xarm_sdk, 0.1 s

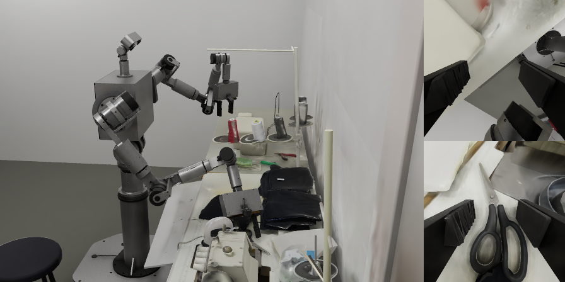R 502 -461 23, 29 -58 -76, -90 -44 0, 58. L 343 449 214, -2 2 -100, -69 -73 0, 72. Camera 512 -1836 884, -10 93 -34, 99 10 0
right.set_servo_cartesian([501.5, -461.4, 22.8, 179.9, -40.5, -63.8])
right.set_gripper_position(683)
left.set_servo_cartesian([342.7, 449.4, 213.9, 179.9, 1.6, -43.4])
left.set_gripper_position(850)

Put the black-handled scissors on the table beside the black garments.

right.set_servo_cartesian([500.7, -464.0, 17.7, 179.9, -40.5, -63.8])
right.set_gripper_position(203)
left.set_servo_cartesian([342.7, 449.4, 213.9, 180.0, 1.5, -43.4])
